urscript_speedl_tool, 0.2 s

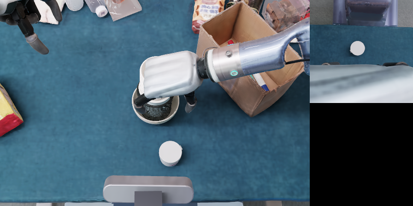R 27 662 293, 1 94 -34, -100 0 -3, 80, tips -18 81 132, -31 150 144, -34 76 91, -46 75 79, -60 76 58. L -202 576 417, 63 74 -25, 10 24 97, 86, tips 6 77 133, 18 154 138, 25 79 87, 42 76 78, 55 79 64. Camera 859, 1 91 42, 100 -1 0

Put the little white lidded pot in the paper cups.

speedl(in_tool([0.067, -0.024, 0.126, 0.00, -0.20, 0.01]), a=5) # right
rq_move(62) # right
set_thumb([0.000, 0.000, 0.000]) # right
set_index([0.000, 0.000, 0.000]) # right
set_middle([0.000, 0.000, 0.000]) # right
set_ring([0.000, 0.000, 0.000]) # right
set_little([0.000, 0.000, 0.000]) # right
speedl(in_tool([0.000, 0.000, 0.000, 0.00, 0.00, 0.00]), a=5) # left
rq_move(28) # left
set_thumb([0.000, 0.000, 0.000]) # left
set_index([0.000, 0.000, 0.000]) # left
set_middle([0.000, 0.000, 0.000]) # left
set_ring([0.000, 0.000, 0.000]) # left
set_little([0.000, 0.000, 0.000]) # left
